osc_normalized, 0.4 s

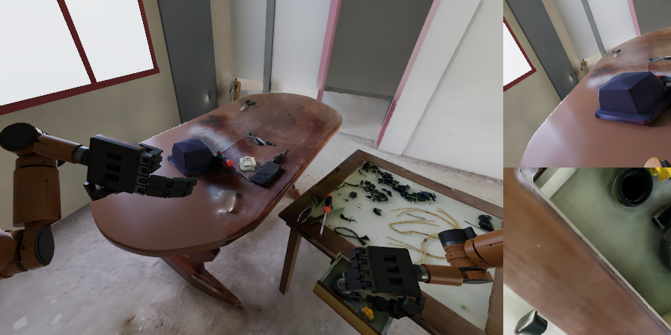R 413 -349 2, 8 10 -99, -63 -77 -13, 41, tips -95 -75 148, -105 -125 148, -72 -132 148, -37 -90 41, -19 -109 34. L 630 314 305, 85 0 -53, 16 -95 27, 151, tips -94 46 167, -183 208 115, -160 232 110, -37 91 42, -19 109 35. Base. Camera 91 -2 739, 80 0 -60, 2 -100 1

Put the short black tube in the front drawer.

[-0.019, 0.007, -0.097, -0.005, 0.009, 0.006, 0.47, 0.000, 0.000, 0.000, 0.000, 0.000, 0.000, 0.000, 0.000, 0.000, 0.000, 0.000, 0.000, 0.000, 0.000, 0.000, 0.000, 0.000, 0.000, 0.000, 0.000, 0.000, -1.00, 0.000, 0.000, 0.000, 0.000, 0.000, 0.000, 0.000, 0.000, 0.000, 0.000, 0.000, 0.000, 0.000, 0.000, 0.000, 0.000, 0.000, 0.000]
